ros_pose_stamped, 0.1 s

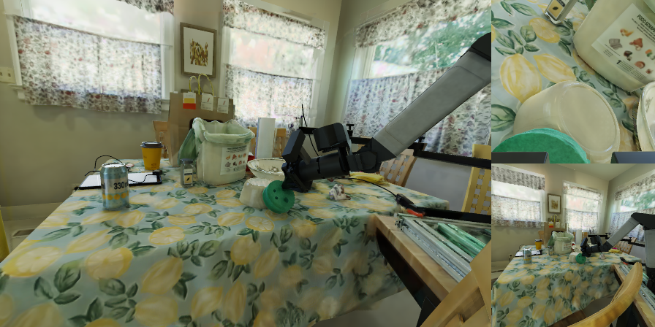R 405 -258 83, 75 -54 -39, -25 -77 58, 9. Camera 445 349 276, 14 -97 -22, -99 -16 7
pose: {position: {x: 0.4049, y: -0.2575, z: 0.0827}, orientation: {x: 0.834, y: 0.024, z: 0.438, w: 0.336}}
gripper: {position: 0.0089}

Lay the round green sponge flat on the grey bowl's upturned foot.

pose: {position: {x: 0.4056, y: -0.2572, z: 0.1034}, orientation: {x: 0.821, y: 0.020, z: 0.455, w: 0.344}}
gripper: {position: 0.0086}
